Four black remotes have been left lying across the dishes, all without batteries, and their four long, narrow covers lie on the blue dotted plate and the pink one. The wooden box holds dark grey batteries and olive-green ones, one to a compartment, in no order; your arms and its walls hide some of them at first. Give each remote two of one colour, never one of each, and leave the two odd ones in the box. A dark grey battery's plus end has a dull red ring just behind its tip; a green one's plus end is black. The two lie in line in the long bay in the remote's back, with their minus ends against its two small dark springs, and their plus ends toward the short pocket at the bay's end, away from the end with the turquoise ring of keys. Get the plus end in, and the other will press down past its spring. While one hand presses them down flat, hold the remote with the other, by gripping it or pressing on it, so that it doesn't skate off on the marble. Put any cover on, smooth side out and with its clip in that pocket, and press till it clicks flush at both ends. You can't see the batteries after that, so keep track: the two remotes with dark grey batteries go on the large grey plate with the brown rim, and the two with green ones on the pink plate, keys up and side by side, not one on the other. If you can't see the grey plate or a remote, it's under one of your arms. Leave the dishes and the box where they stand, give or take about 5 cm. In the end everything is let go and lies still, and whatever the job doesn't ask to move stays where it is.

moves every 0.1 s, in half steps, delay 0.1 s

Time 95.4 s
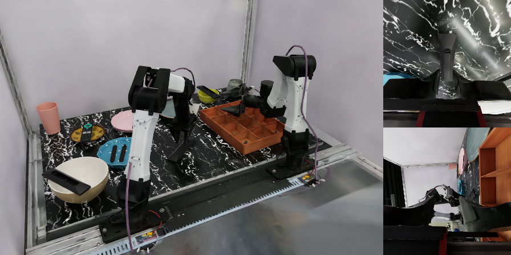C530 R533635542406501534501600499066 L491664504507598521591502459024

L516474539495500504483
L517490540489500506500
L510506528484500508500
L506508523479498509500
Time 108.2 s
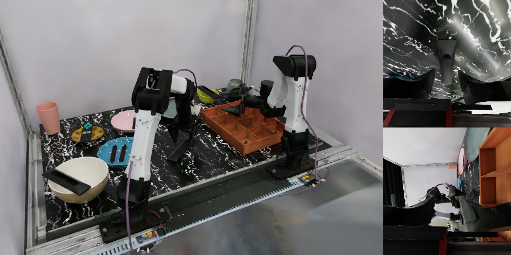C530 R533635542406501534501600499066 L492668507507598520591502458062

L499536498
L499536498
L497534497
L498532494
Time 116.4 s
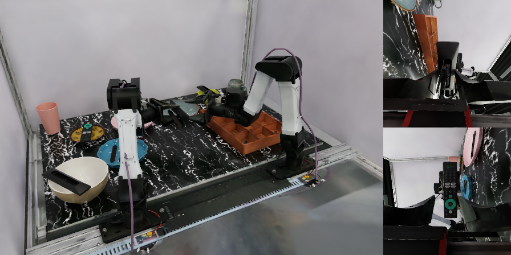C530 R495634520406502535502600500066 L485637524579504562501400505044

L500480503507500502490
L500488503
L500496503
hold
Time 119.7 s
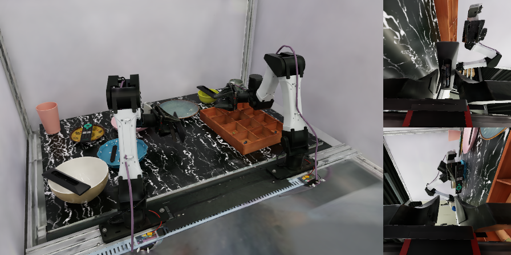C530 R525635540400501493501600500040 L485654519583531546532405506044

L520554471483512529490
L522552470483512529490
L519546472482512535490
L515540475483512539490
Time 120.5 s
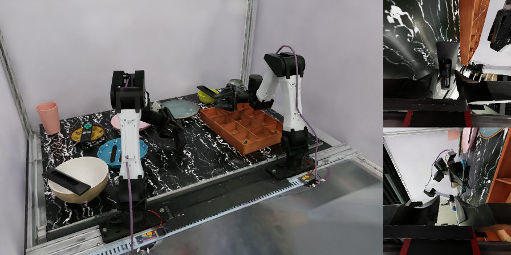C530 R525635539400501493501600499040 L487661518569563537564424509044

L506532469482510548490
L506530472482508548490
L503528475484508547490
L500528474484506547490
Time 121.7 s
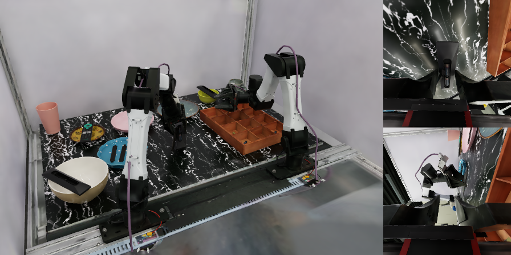C530 R525635539400501493501600499040 L488662517519594529598478505044

L488550469479502548490
L487546472482502548490
L489542473483502537490
L487540474485500525490
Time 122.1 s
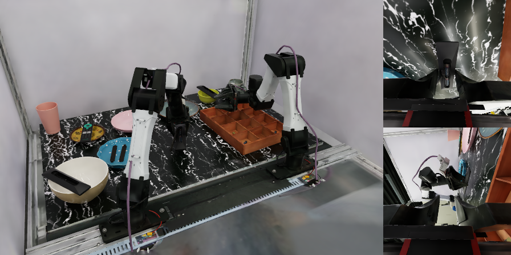C530 R525635539400501493501600499040 L489663517505596527600494503044

L487538474485498517490
L490538478484498513490
L492538478485500510490
L494538479486500509490
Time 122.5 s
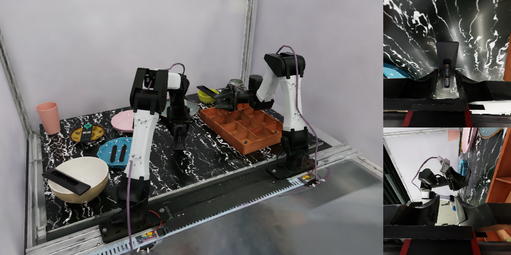C530 R525635539400501493501600499040 L487664516501597526600498504044

L496534480488500507490
L499522483491500505490
L501510489
L502504493
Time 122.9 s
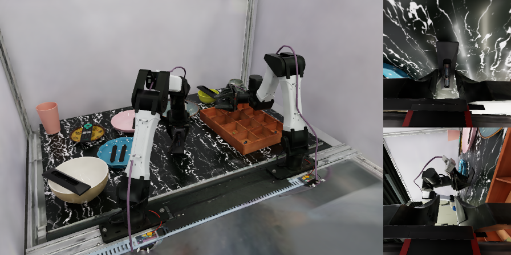C530 R525635539400501493501600499040 L487668514498598521600502504044

L502504496
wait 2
L504502512502500499490
L507502528503500500490
L512500540506500501490
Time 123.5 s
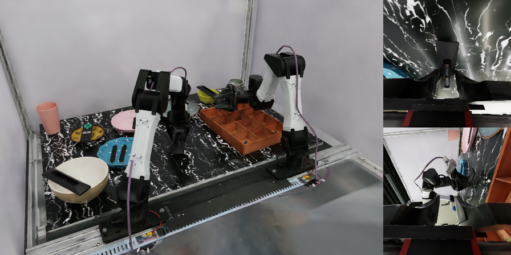C530 R525635539400501493501600499040 L487669515497598520600502503044

L514492553510500500490
L510486538510500500490
L509482534509498498490
L508484532507498499490
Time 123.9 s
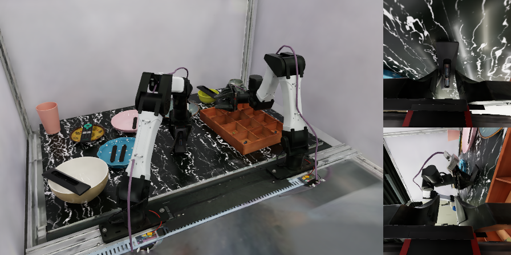C530 R525635539400501493501600499040 L488669519497597523600502503044

L509486536507498499490
L507490528507498499490
L506490521
L505488519
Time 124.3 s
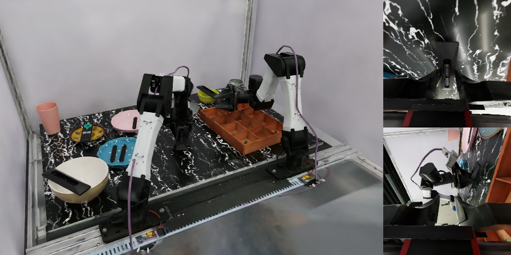C530 R525635539400501493501600499040 L489669523497597524600502503044

L507488525506498498490
L507488528507498499490
L506488523507498499490
L505488522507498499490
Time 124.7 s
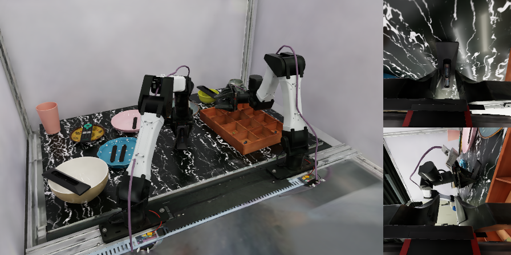C530 R525635539400501493501600499040 L490669525497597525600503503044

L505488516506498498490
L504488512
L504486512
L504486512
L504486512
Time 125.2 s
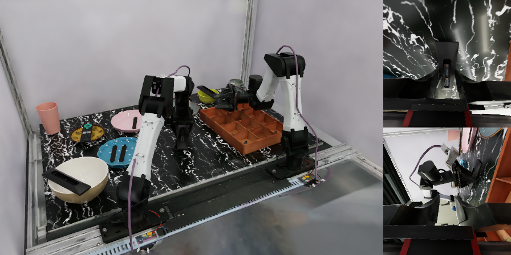C530 R525635539400501493501600499040 L490669526497597526600503503044

L503488510
L502494506
L501496504
L501496504
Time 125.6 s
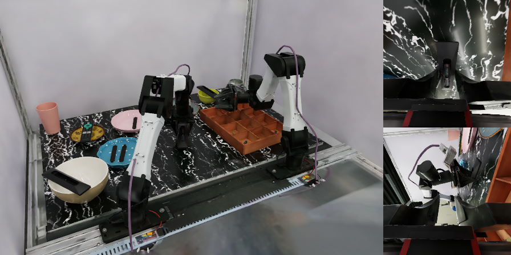C530 R525635539400501493501600499040 L490668527497596527600502504044

L501496504
hold
hold
hold
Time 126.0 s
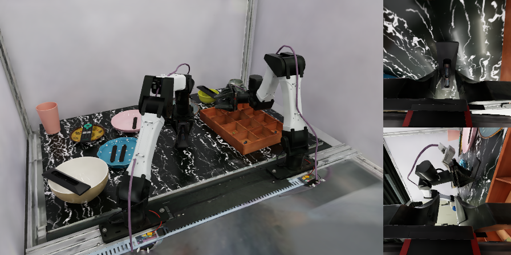C530 R525635539400501493501600499040 L491667528497596528600502504044

hold
hold
hold
hold
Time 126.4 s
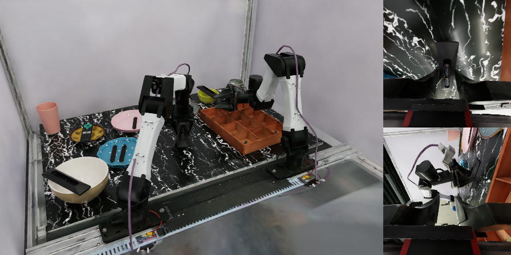C530 R525635539400501493501600499040 L491667528497596528600502504044

L499504483496506501490
L498506468493510501490
L496506454491514502490
L499504444490518500490
L502484452496522498490
L506470459500522497490
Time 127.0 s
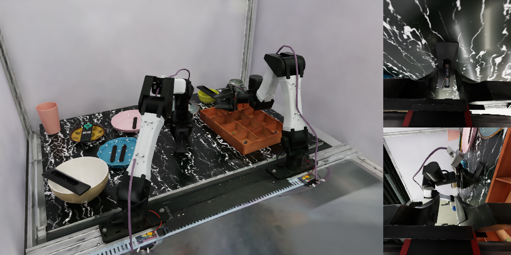C530 R525635539400501493501600499040 L489673521496598520600504501044

L506470467502520496490
L508476478505516496490
L507482487505512496490
L508484494507510497490
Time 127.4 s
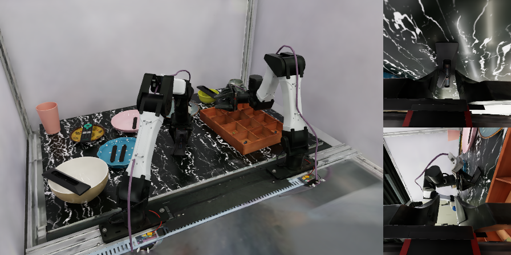C530 R525635539400501493501600499040 L489673517497598518600504496044

L508488494505508496490
L508494491505508496490
L508494491505508496490
L508498491505508496490
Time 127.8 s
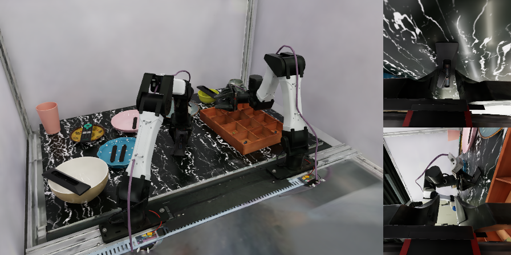C530 R525635539400501493501600499040 L489673517497598519600504496044

L509504492503508497490
L509504492503508497490
L508502491503508497490
L508502491503508497490
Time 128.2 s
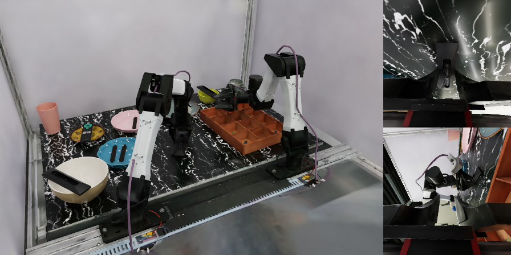C530 R525635539400501493501600499040 L489673517498598520600503495044

L509502492502508499490
L508504491500508497490
L507502492500508497490
L507502492502508499490
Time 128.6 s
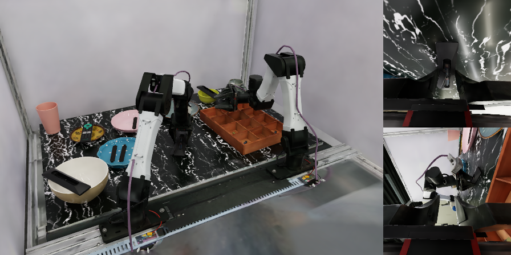C530 R525635539400501493501600499040 L489673517499598521600503494044

L507502492
L505504493
L501504494
L499502496
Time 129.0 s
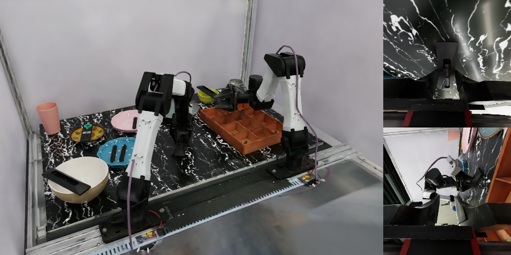C530 R525635539400501493501600499040 L490673517499597522600503491044

L499502496
L499504496
L499502496
L499504496
L499502496
L499502496
L499502496
L499502496
L499502496497498500535
L499502496497498500535
L499502496497498500530
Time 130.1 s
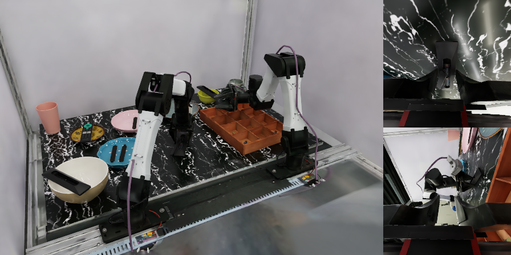C530 R525635539400501493501600499040 L490673516500598522600502491077

hold
L496502501
L496502501
L497502500
hold
L497502500
L496488501
L497474503
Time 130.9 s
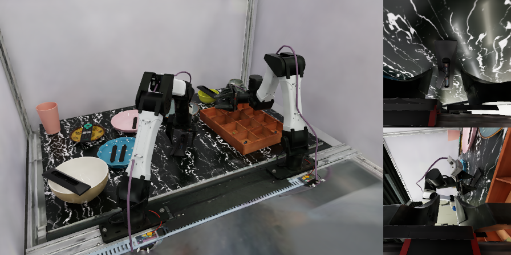C530 R525635539400501493501600499040 L490673516500598521600502491078

L498444504
L501414514
L502414522509500498500
L502430519509502498500
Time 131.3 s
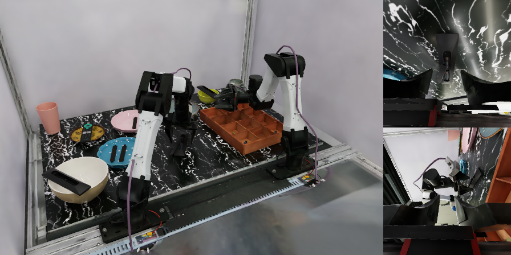C530 R525635539400501493501600499040 L490666515499598518600503492078

L499454511507502499500
L499466511507502499500
L501468517512502498500
L503466523513502497500
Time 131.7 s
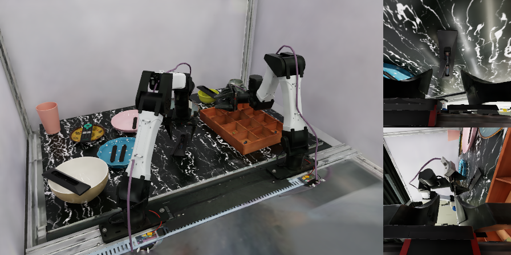C530 R525635539400501493501600499040 L490665513498599515600503492078

L503466526513502497500
L503466526513502497500
L503470523513502497500
L503478516510502497500
